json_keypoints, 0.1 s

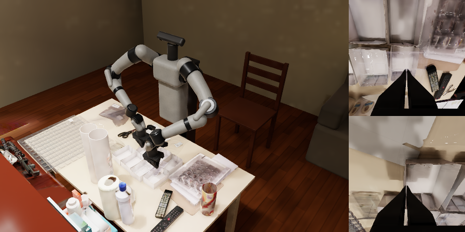R 262 -45 38, 0 -1 -100, -6 100 -1, 2. L 373 189 93, -11 17 -98, -8 98 18, 2. Base. Camera 1222 1062 1254, -62 -55 -56, -66 75 0
{"right": {"points": [261.8, -44.0, 157.9, 262.3, -55.8, 38.0, 261.0, -34.2, 37.8]}, "left": {"points": [387.1, 169.3, 210.4, 372.6, 200.0, 94.8, 374.4, 178.4, 91.0]}, "base": [0.0, 0.0, 0.000]}

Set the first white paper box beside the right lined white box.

{"right": {"points": [263.8, -43.5, 155.8, 263.5, -53.2, 35.8, 262.2, -32.9, 35.9]}, "left": {"points": [387.1, 169.4, 210.4, 372.7, 199.2, 94.7, 374.4, 179.1, 91.1]}, "base": [-0.1, 0.0, 0.000]}
